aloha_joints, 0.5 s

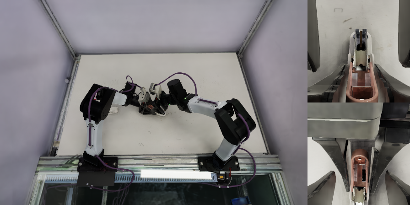R joints 37 99 54 6 -33 -21, 298 20 82, 20 83 -52, 97 -25 -3, 57. L joints -22 123 59 9 79 53, 293 13 22, -28 -95 -16, -96 28 2, 27. Camera -161 10 946, 48 1 -88, 0 -100 -1
[-0.391, 2.144, 1.026, 0.154, 1.385, 0.930, 0.31, 0.649, 1.733, 0.949, 0.109, -0.580, -0.365, 0.66]

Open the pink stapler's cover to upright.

[-0.387, 2.147, 1.027, 0.155, 1.380, 0.940, 0.20, 0.367, 1.790, 0.921, 0.151, -0.843, 0.070, 0.66]
